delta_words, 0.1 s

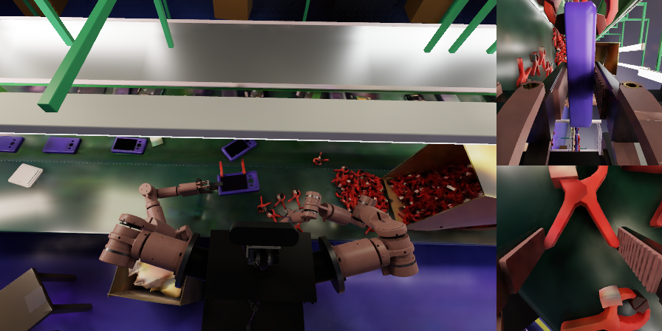R 167 1234 348, -24 95 21, 65 0 76, 65. L -138 1085 481, 99 0 15, 0 -100 1, 22. Camera 1253, 0 88 48, 100 0 0

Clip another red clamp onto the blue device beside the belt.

R left 11 up 27 near 8 tipnear 3 ccw 2 tipleft 2 close 41 L right 0 tipaway 0 close 22
